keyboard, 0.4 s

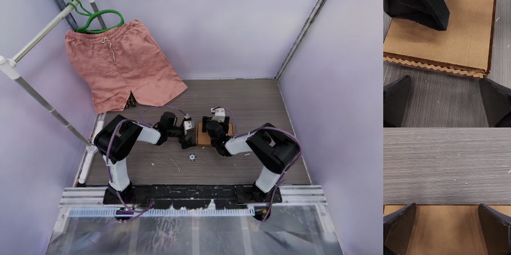R 113 796 482, 5 35 94, 100 -2 -4, 78. L 1 829 415, 90 42 14, 15 1 -99, 89. Camera 855, -1 87 49, 100 1 0

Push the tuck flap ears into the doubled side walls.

R> a1 f11 L> d1 r1 w2 i1 x1
